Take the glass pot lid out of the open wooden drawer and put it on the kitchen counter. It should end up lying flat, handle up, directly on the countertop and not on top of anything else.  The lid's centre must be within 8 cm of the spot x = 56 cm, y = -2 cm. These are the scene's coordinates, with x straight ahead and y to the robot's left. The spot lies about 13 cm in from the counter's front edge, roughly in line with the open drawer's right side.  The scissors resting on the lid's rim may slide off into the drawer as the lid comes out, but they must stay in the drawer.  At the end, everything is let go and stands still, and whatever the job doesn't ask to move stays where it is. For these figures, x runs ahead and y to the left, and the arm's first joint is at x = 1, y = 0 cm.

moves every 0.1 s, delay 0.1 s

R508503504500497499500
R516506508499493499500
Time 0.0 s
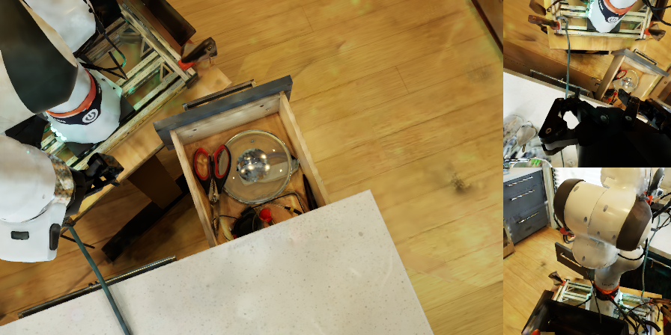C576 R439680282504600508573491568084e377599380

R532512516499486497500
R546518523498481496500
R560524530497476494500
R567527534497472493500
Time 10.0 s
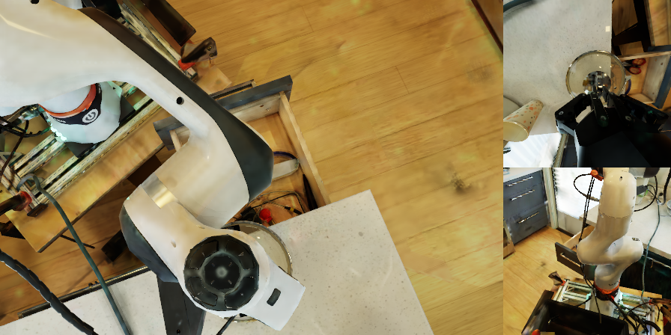C576 R497694252502600502479498598015e417586331

R505531456501499503490
R505531473
R505528484
R505523489
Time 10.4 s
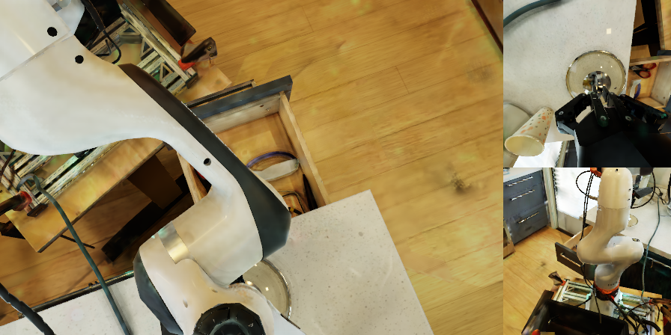C576 R497701241500600504478496598015e427589324

R505520491
R504515491
R503511492
R503509492
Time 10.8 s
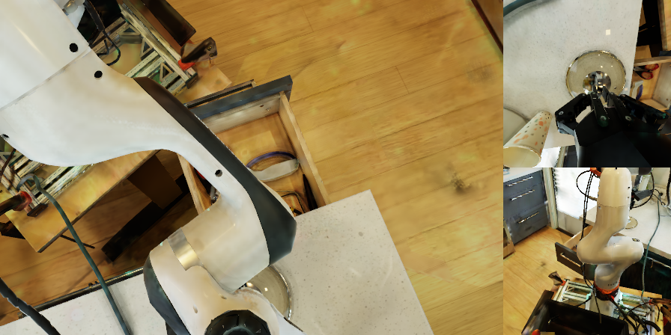C576 R498704240499600505478495597015e430590323

R503507492
R503507492
R503508493
R502508494
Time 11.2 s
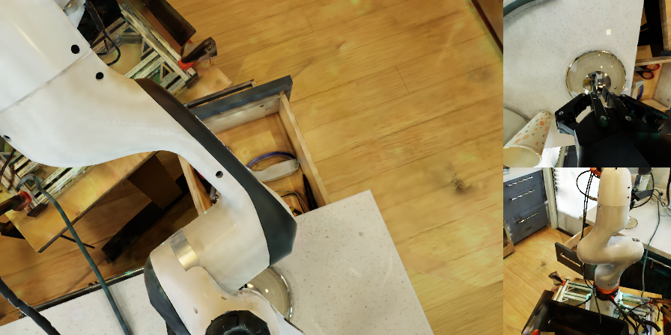C576 R498705239499600504478496597015e431590323

R502506497
R502503499
R501502501
R500502502
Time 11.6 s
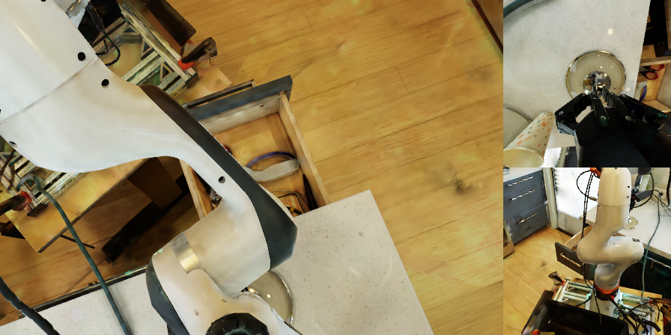C576 R499706238499600503478497597015e432591322

R500502502
R499502501
R499502501
R499501501
R499501501
R499501501
R499501501
R499501501
R499501501500500500523
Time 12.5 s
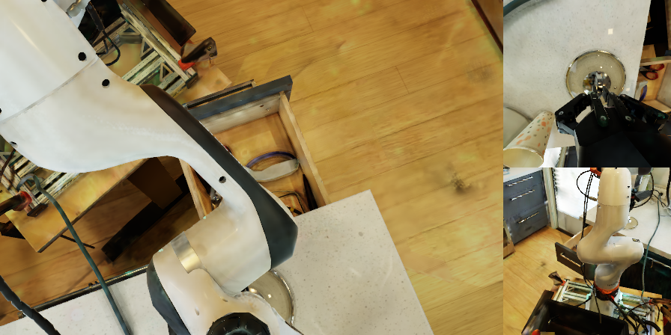C576 R499706238500600503478497597015e432591322

R499501501500500500523
R499501501500500500523
R499500501500500500515
R500499501500500500507
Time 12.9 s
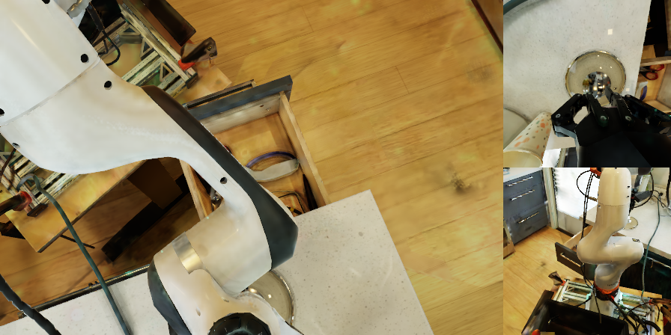C576 R499707238499600503478496597034e432591321

R500498501
R500498501
R500498501
R500498501
R500498501
R500498500
R499498500
R499490500500500500519
R499483500500500500519
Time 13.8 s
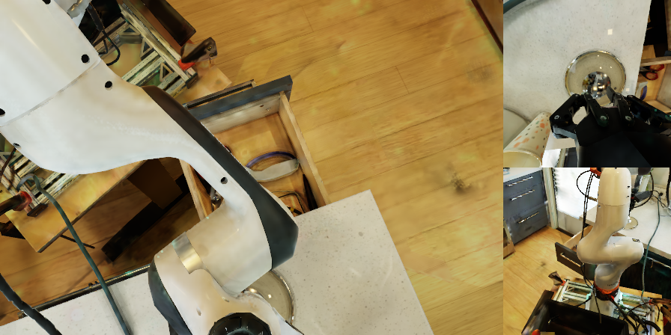C576 R499707238499600503478496597039e432591322

R499469501500500500532
R498458501500500500523
R497453501500500501527
R496452500500500502518
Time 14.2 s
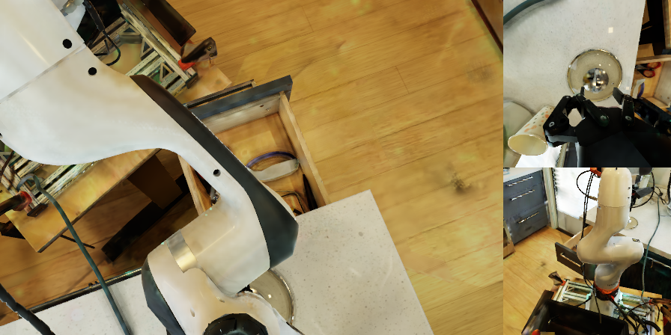C576 R500699238502600503477497597070e429589323

R494462499500500503510
R493472498499501504500
R493485497499501504500
R493494497499501505500
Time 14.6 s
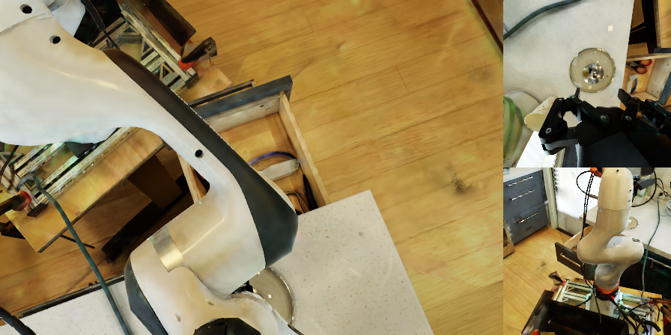C576 R500687239504600504476497597084e425588326

R493499497499501505500
R493500497499501505500
R493500497499502505500
R494500497499502505500
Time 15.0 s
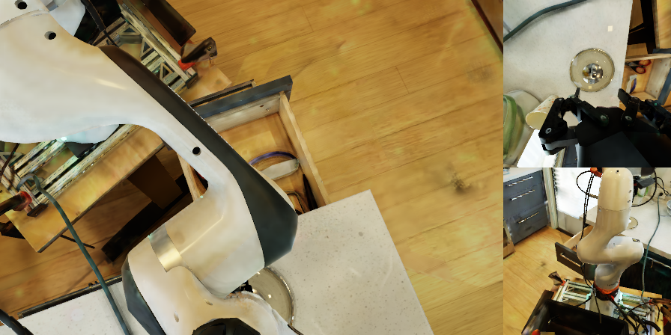C576 R500686239503600504476497597084e424588326

R496500497499501504500
R498500497
R500501498
R501502498
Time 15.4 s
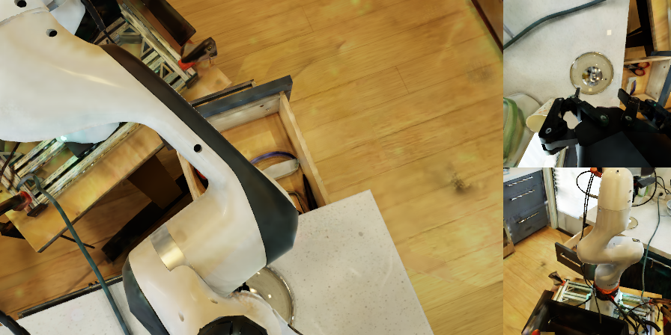C576 R498686239500600503477497597084e425588326

R501502498
R501502499
hold
hold
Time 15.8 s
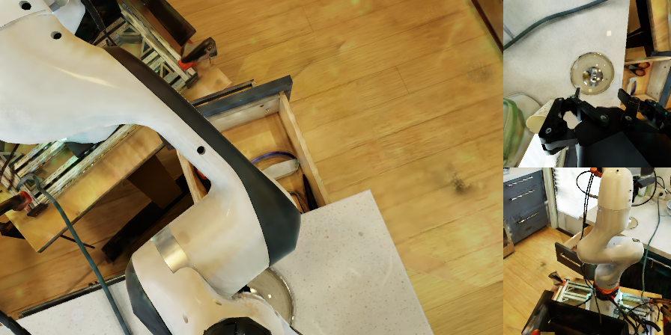C576 R499686238499600503477497597084e425588326

hold
hold
hold
hold
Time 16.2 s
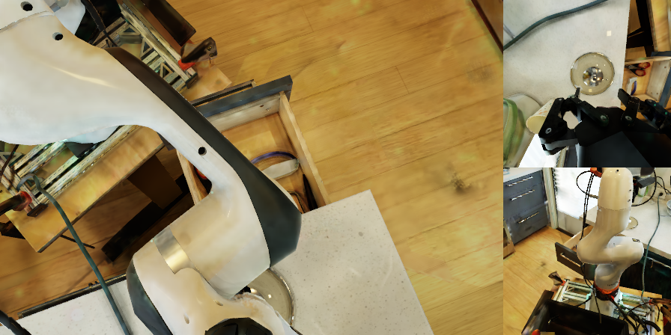C576 R499687238499600503477497597084e425588325

hold
hold
hold
hold
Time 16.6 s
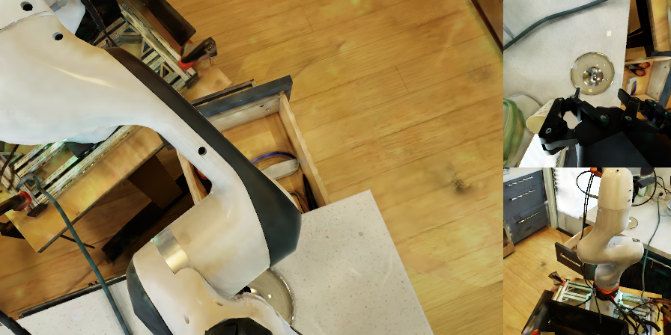C576 R499687238499600503477497597084e425588325

hold
hold
hold
hold
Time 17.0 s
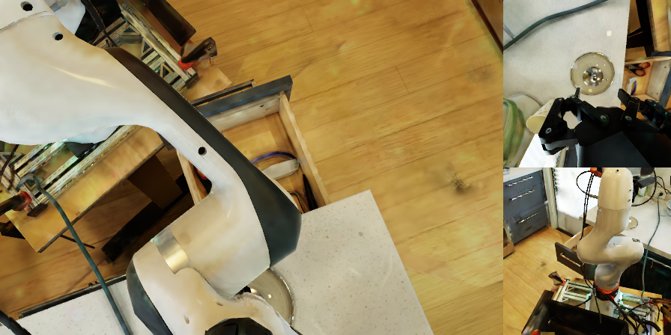C576 R499687238499600503477497597084e425588325

done
